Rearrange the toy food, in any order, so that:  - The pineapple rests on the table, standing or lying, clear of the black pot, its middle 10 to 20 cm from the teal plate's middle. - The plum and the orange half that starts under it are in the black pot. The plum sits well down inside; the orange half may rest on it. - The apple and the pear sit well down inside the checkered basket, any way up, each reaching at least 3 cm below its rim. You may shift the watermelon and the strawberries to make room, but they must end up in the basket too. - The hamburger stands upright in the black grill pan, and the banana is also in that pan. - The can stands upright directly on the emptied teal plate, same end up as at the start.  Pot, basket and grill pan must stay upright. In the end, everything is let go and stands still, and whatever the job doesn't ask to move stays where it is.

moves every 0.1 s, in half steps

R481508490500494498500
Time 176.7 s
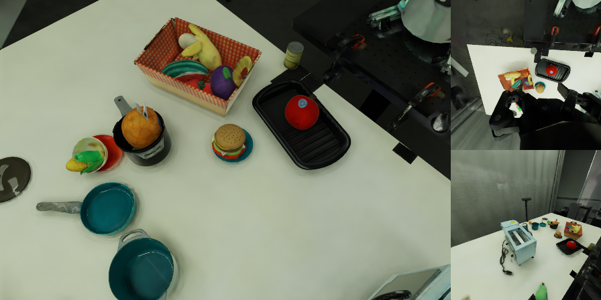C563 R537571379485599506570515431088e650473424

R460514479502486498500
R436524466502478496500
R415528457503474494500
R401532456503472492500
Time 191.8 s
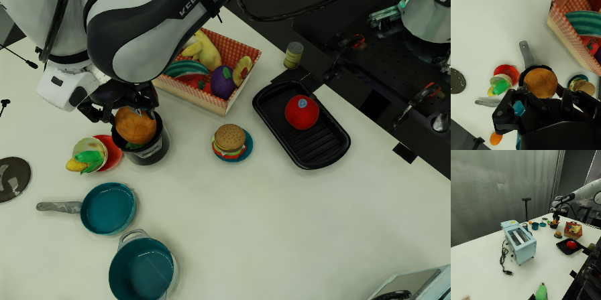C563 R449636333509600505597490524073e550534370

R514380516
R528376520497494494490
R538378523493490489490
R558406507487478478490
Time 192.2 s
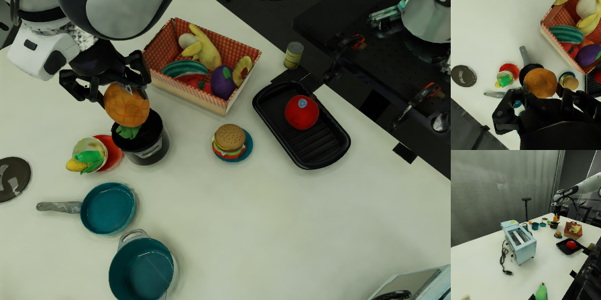C563 R450619335511599505596489525073e551525372

R576430491479470471490
R590462469473468471490
R596482453471470472490
R601494446473472477490
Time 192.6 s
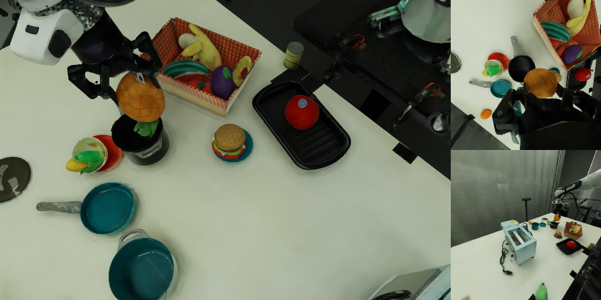C563 R460614332523597500590479538073e552520373

R604496442474474479490
R608494443476478481490
R608494445478480483490
R607494447476478483490
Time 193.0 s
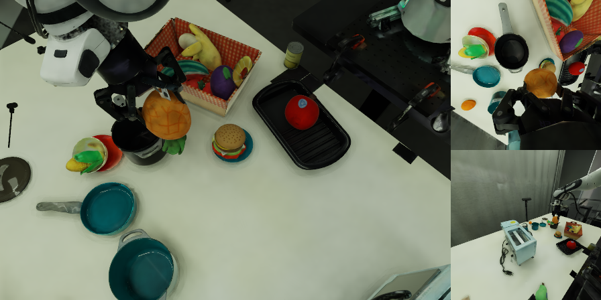C563 R472616323532594495584474547072e554516373

R605496446474478483490
R603498446474478485490
R601500446472478484490
R601502446472478484490
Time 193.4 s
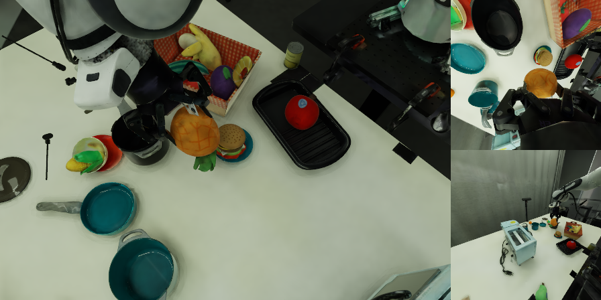C563 R485618316542590491577470557072e555513372

R599504446469480486490
R597508447469480486490
R595512447467480486490
R591520449465480486490
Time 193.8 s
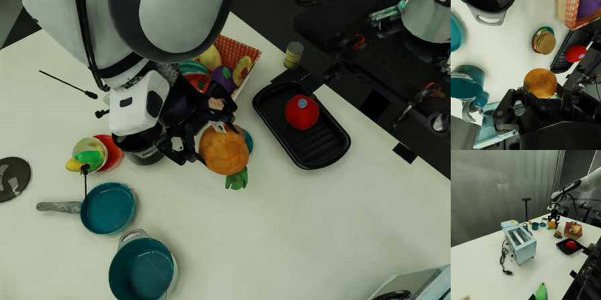C563 R498621308551585486568470567072e556513372

R587528450463478485490
R578542453460478485490
R570556454458478483490
R553566460458480483490
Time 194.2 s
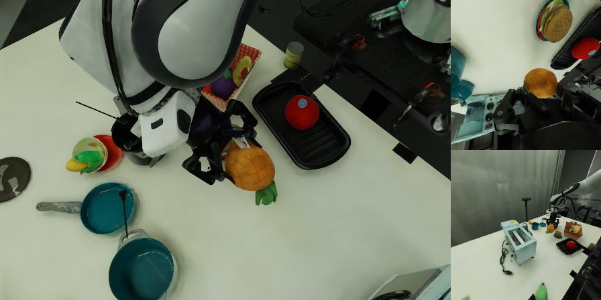C563 R510628303560577481558474577072e554516372

R541570465458482485490
R522562468461486487490
R508552469463488489490
R499530472471492492490
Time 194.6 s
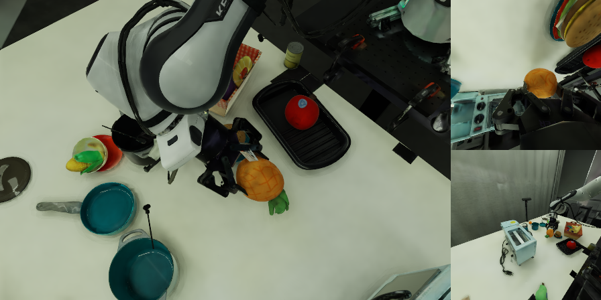C563 R514639302567571477550480584072e551525373

R497520473476494495490
R497514475480496496490
R499510476484498498490
R501508478484498498490
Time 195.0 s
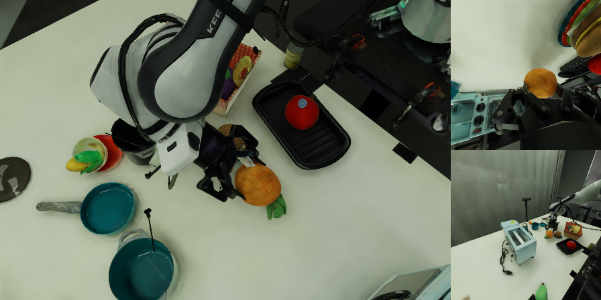C563 R514644301568569475549482585072e549530373

R502508480486498498490
R502508480486498498490
R502508480486498498490
R502508480488498501490
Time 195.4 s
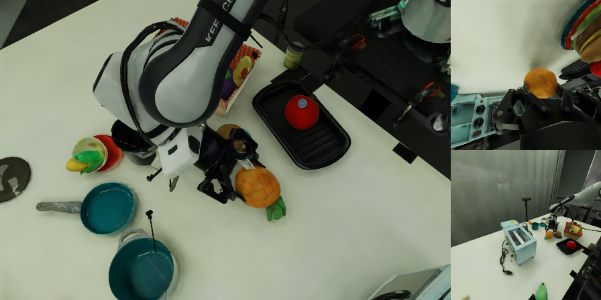C563 R514647301568568475549482585072e549533373

R502502480488498501490
R500496480488498501490
R500492480488498501490
R500490480488498501490
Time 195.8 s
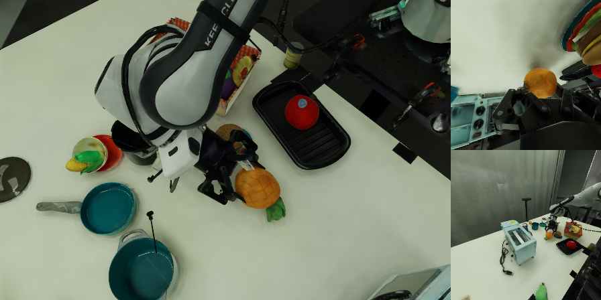C563 R514648301569568475549482585072e549534373

R500490480488498501490
R502490480488498501490
R502490484490498501517
R499492490492500501517
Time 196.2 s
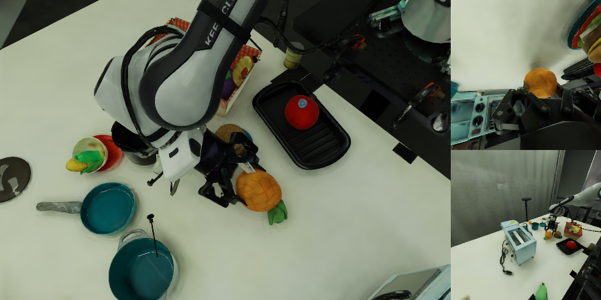C563 R514647299569567473548485587075e549534373

R499496496494500499517
R498498500498502500510
hold
hold
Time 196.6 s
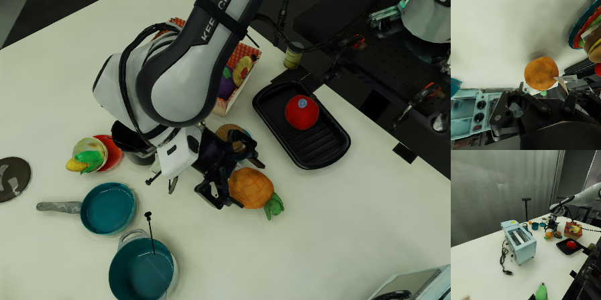C563 R514646299569567472548487587088e548534374

R502502498
R502502498
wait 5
R477478509
R453454520
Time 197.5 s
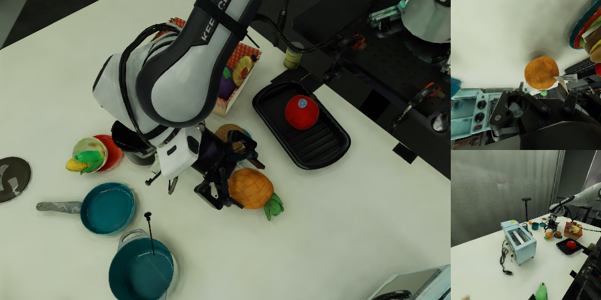C563 R513646298568567471549488586088e548534374

R429422536501504506500
R417396552503508510500
R430396576506512515491
R450402595508512517491
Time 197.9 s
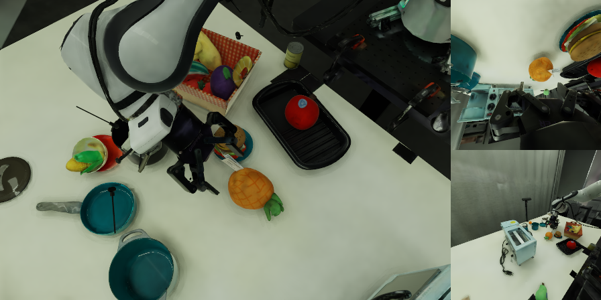C563 R500635303562571466554493584083e548528378

R477424608508512517493
R492446614508512517500
R504462617506510517500
R510470618504510515500
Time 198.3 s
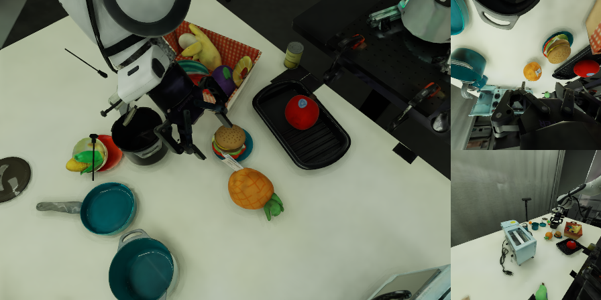C563 R495628316553576464560495580079e550515385

R512474618502508514500
R512474618502508514500
R512476616502508514500
R510476614500508514500
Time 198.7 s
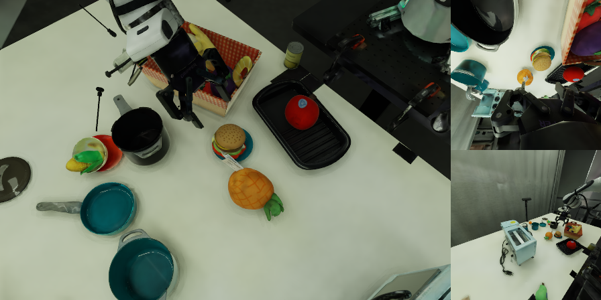C563 R493627332546580462565499576079e554505392

R510476612500508514500
R508478612500508516500
R509478610500508514500
R509478610498508514500
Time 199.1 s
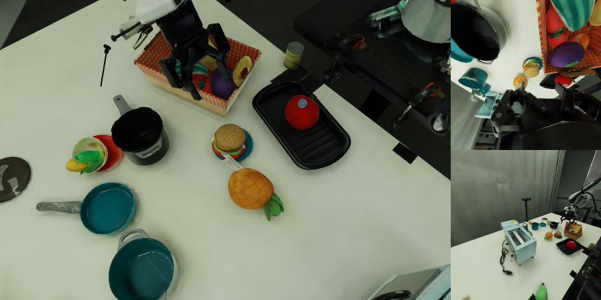C563 R492626347539583460568503573079e558498398

R509478604499506512500
R508480600499506512500
R507482588499506512500
R509484578499506512500
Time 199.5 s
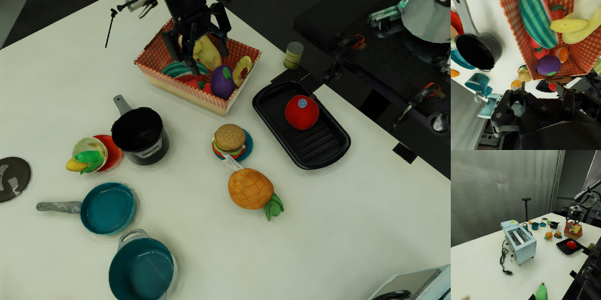C563 R491625361533585458571507570079e561494403

R512486554499504508500
R511490546499504510500
R509492539499506512500
R510494537499506512500
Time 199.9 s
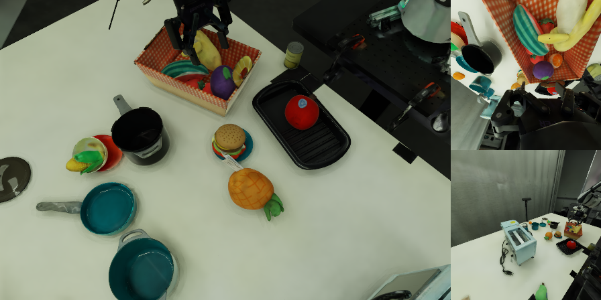C563 R490626366527586456574511567079e563492405

R512492538499506512500
R512492536497506510500e525476525
R510490533497504510500e523478527
R510490529497504510500
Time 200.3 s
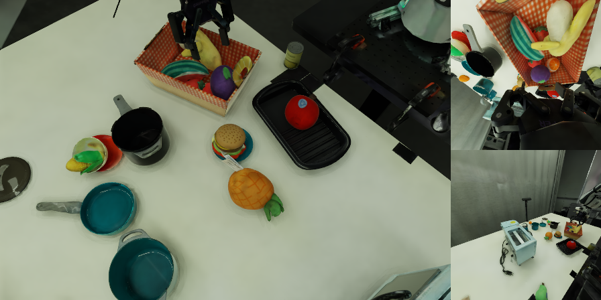C563 R490627371522586455576514564079e564491407

R509490525497504510500
R510488519499502508500
R511486511499500506500
R511484507e516484514
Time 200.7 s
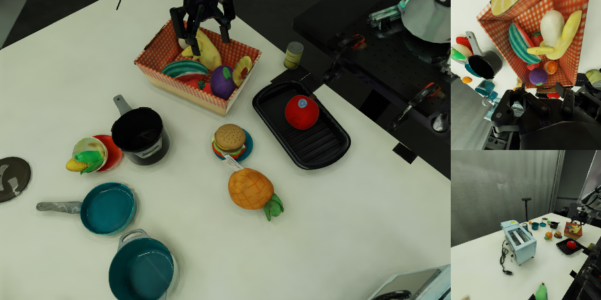C563 R490627373519587454577516562079e565490409

R510484503e516486514
R509484505
R511486509
R511488511
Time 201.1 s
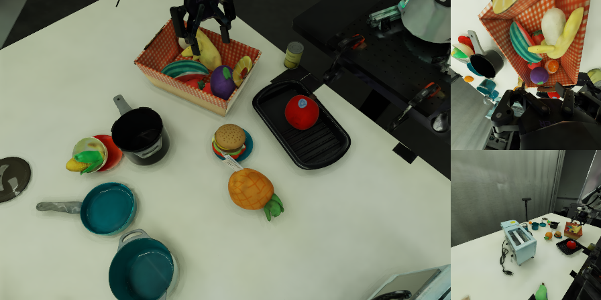C563 R490627373518586453577517562079e566489411

R509490509
R507492507
R504496502
hold
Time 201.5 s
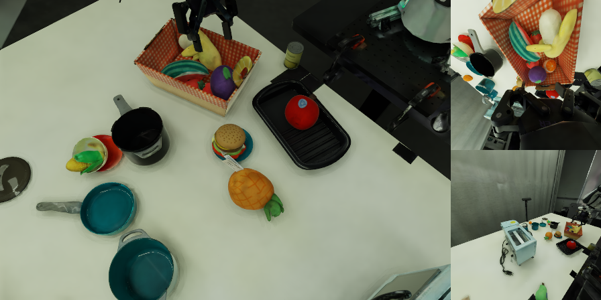C563 R491625374518587454576518563079e567488411

hold
hold
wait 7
R505526489
R513552475498498500500
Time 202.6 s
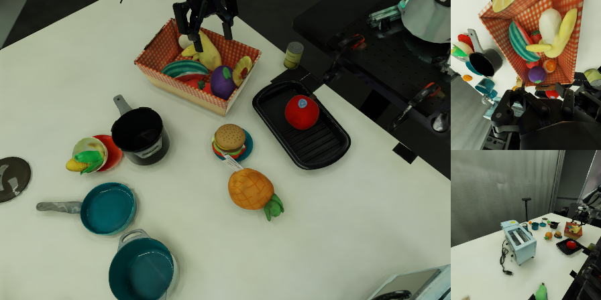C563 R492626374518587454576518563079e567489411

R519570464
R521578458
R517574458e462542512
R513564461e468540514
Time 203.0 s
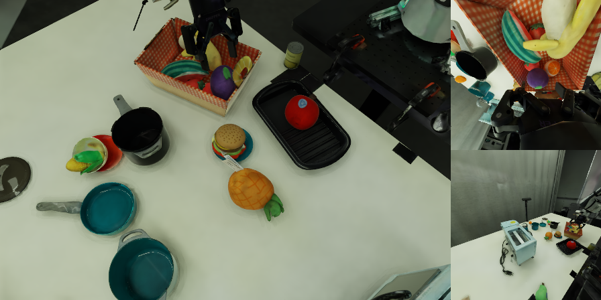C563 R495636369518587454575518564079e563493411

R508550467
R507540477
R504532484
R504526486
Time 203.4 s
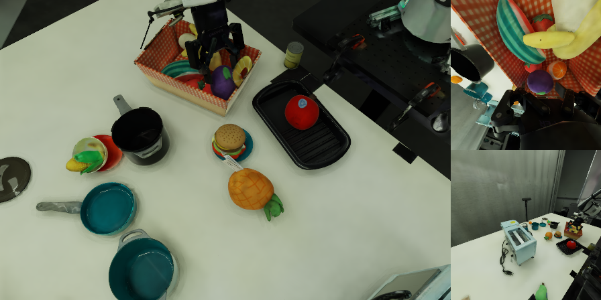C563 R496642365518587454574519564079e560496412

R501524488e485522520
R502522486e487522523
R502522486
R503522488
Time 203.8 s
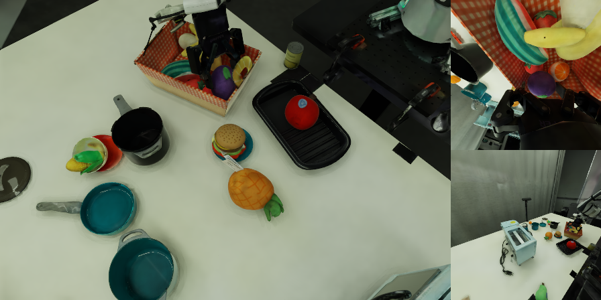C563 R496644364518587454573519565079e559498414

R503518492500504496500
R501512492500504496500
R499508494500504496500
R497504494500506496500
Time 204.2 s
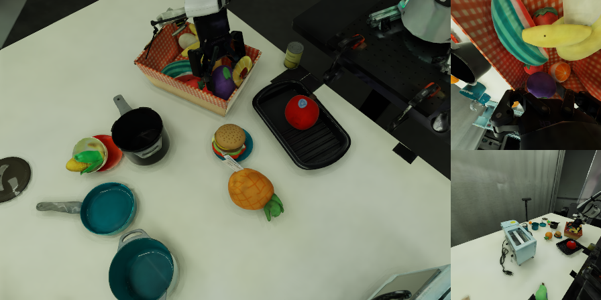C563 R497646364519587454573519565079e558499415

R497504496500506496500
R497504496500506496500
R497504496500504498460
R496502498500502498460
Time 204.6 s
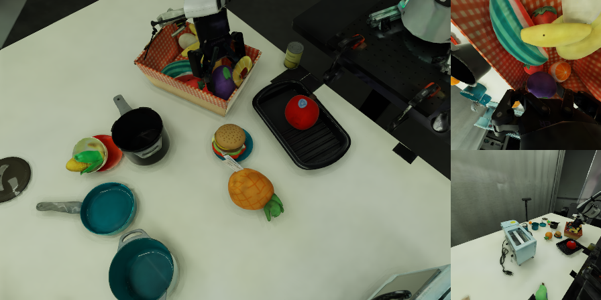C563 R497646363519587454575518564071e558500415

R496502500500502500460
R496500500500500500460e499506512
R498500500500500500460e499504512
R500500500500500500460
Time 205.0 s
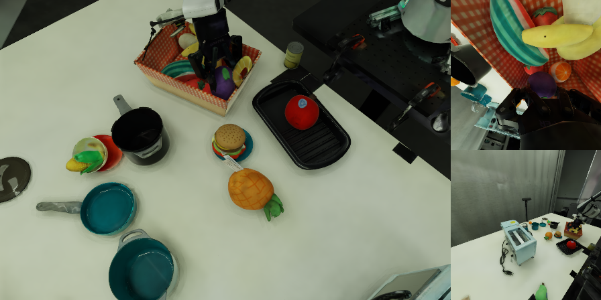C563 R497646363519587454575518564056e558500416

R500500500500500500460
hold
hold
R495478511
R489454525
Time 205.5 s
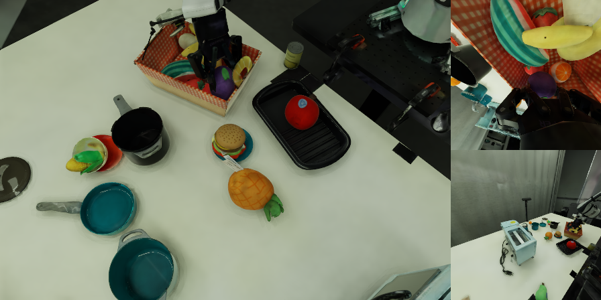C563 R496645363518587453575518563055e558500417

R483418544
R482384562
R486384551505514495490
R492400531509530491490
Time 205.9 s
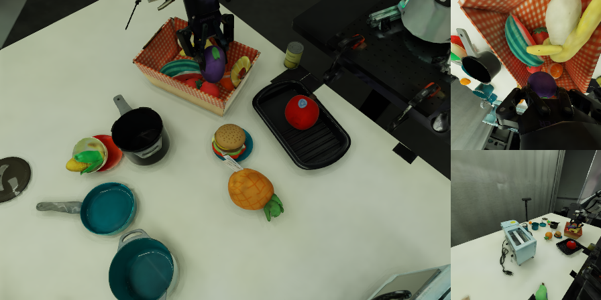C563 R490634371515587453578518560055e562495418

R490424497511542489490
R490442471512548487490
R478454451511550489490
R463462441513550492490
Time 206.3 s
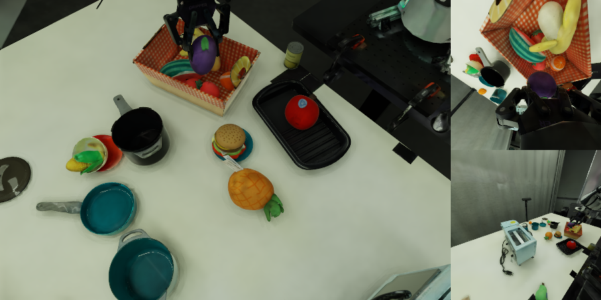C563 R485627367509589455591512541055e565491415

R453468438511548493490
R443472439509544493490
R435474438507540495490
R431480439507538495490
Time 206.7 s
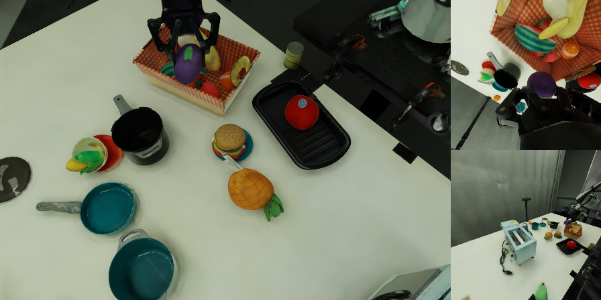C563 R477623357502591458598507521055e564491408

R425488436504536497490
R423496434504536497490
R424500432502534496490
R422502432502532496490
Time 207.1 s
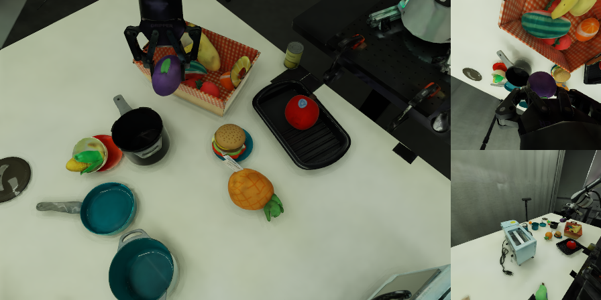C563 R467621347497591459600505503055e561495402

R423502436502532496490
R425502440504532499490
R430504447504530499490
R437504454504528499490
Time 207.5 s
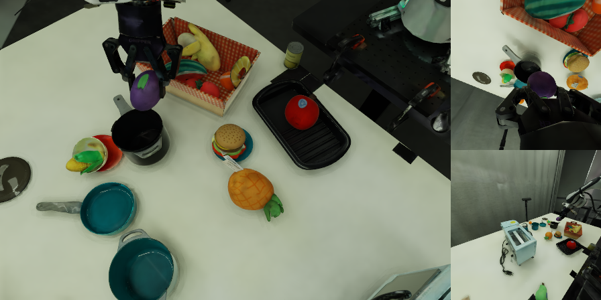C563 R458622337492591460599503487055e557500396

R456504468504520500490
R459502475504520500490
R464502480502520500490
R470500484504516500490
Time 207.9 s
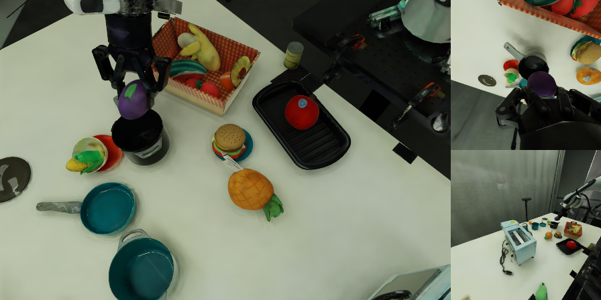C563 R454623333489591461597501476055e555503392

R472500482502516500490
R474500483502516500490
R476500485502516500490
R478502485502522500490
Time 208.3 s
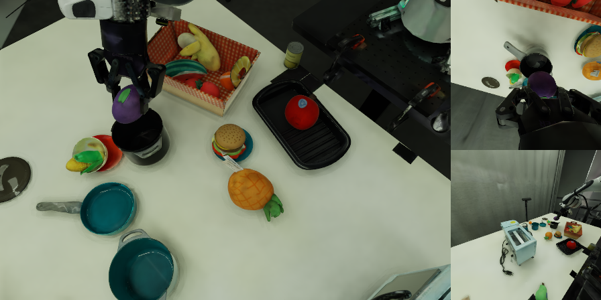C563 R451623331487591462595500468055e554505390

R477504487502526500490
R480504485502530500490
R484504486500526502490
R487498488500518502490
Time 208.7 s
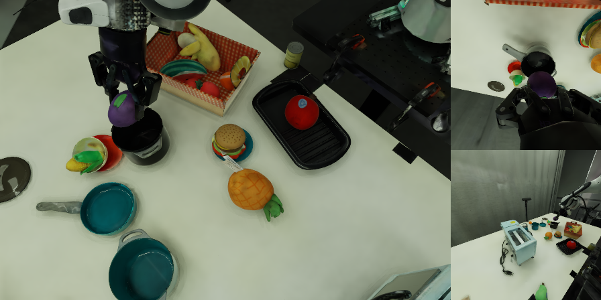C563 R449625329482592464590500456055e554506387

R491496493500510502490
R492492499
R492490501
R494490499
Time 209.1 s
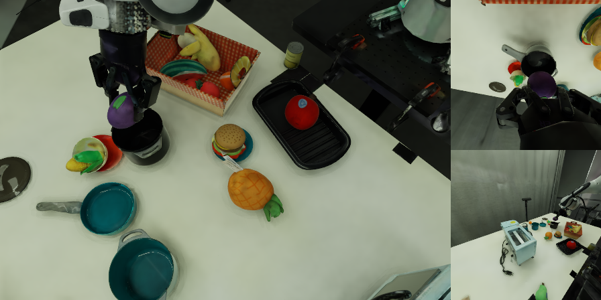C563 R449626329481591464589500453055e554507386

R494490497
R497490496
R499492496
R500494500
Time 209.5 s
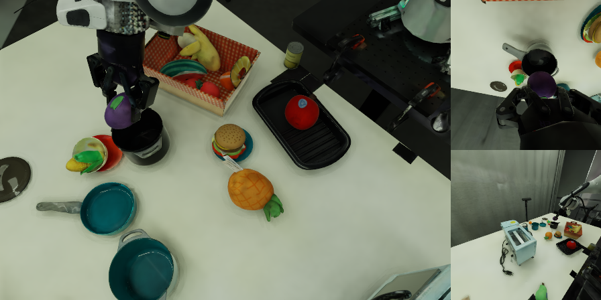C563 R448625328480591464588500453055e555507385

R502496502
R503496506
R503496504
R504496502
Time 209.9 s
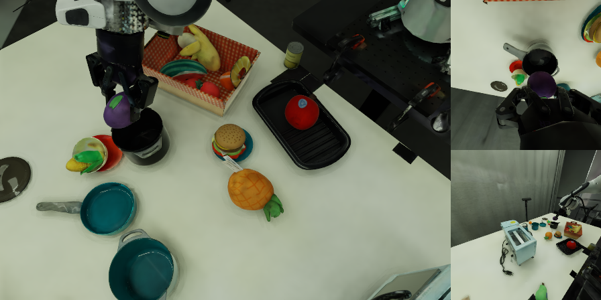C563 R447625329480591465588501452055e555507385

R506498501
R506500501
R506500501
R506500501
R506500501
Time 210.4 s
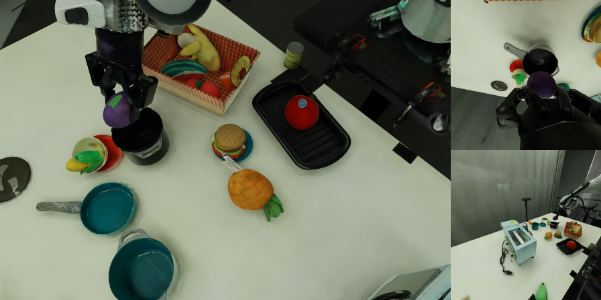C563 R447624329480591465588501453054e555507385

R512528501500492498490
R516556504500484498490
R514574502500486498490
R506586501498492498490
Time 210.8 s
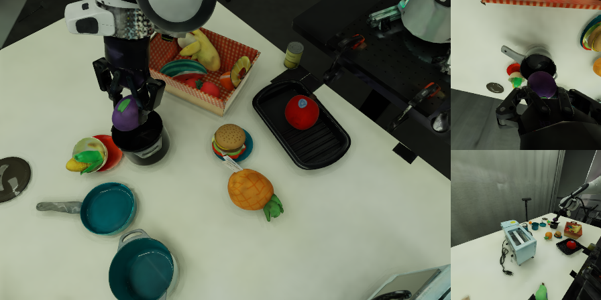C563 R451630330483592465591501458054e554508385

R497586496
R487576492
R479564487496502503490
R475552487494502503490
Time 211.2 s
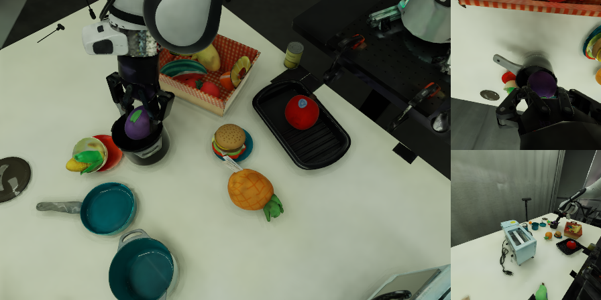C563 R453640331485593466591500459054e551513384

R473542487494502503490
R473536487494502503490
R473532489496502503490
R475532487496502503490
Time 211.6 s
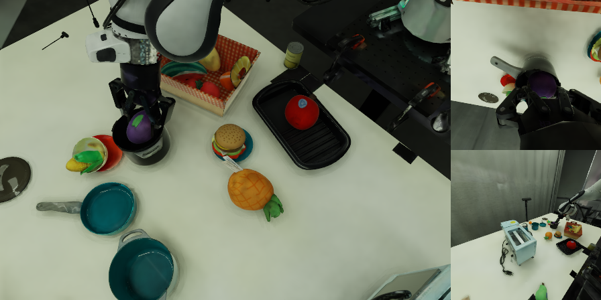C563 R453644331485593466591500459054e550516384

R475532487496502503490
R475532487495500505490
R477526487495500505490
R477520487496502503490
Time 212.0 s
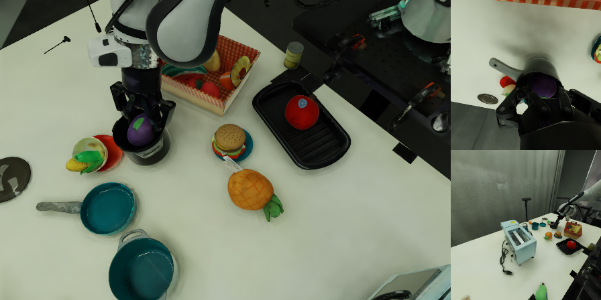C563 R452646331484593466591500459054e549518384

R477516489494502503490
R477512489494502503490
R479512489494502503490
R479512489496502503490
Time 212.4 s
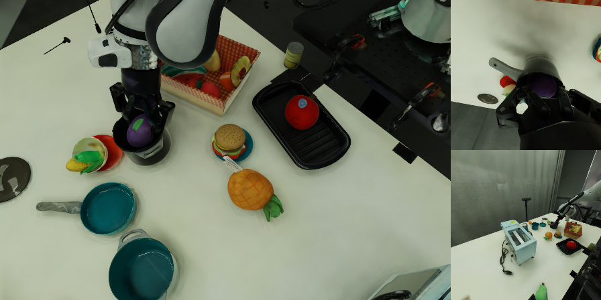C563 R452647330484592465591500459054e549519384

R481512492496502501514
R487508494498502502513
R490504497498500502513
R496500498500500500507
